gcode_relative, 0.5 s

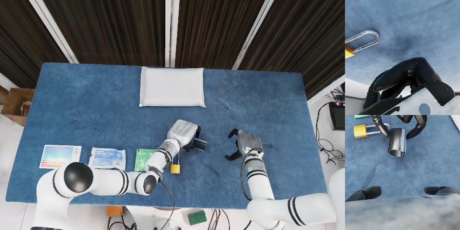R 421 -193 70, 12 60 -79, 98 -22 -2, 67, tips -20 84 131, -31 140 144, -33 83 89, -45 83 72, -61 80 64. L 439 -67 44, -19 -55 -82, 93 -38 4, 36, tips 2 93 122, 17 124 144, 23 84 90, 37 81 75, 53 79 68. Camera 199 32 885, 39 -1 -92, 4 -100 3

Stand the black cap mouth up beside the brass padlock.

T1 G91 G1 X1.0 Y-0.5 Z0.5 A0.0 B0.0 C0.0 S64.1
T2 G91 G1 X1.8 Y0.4 Z-20.9 A-2.4 B3.2 C3.0 S0.0
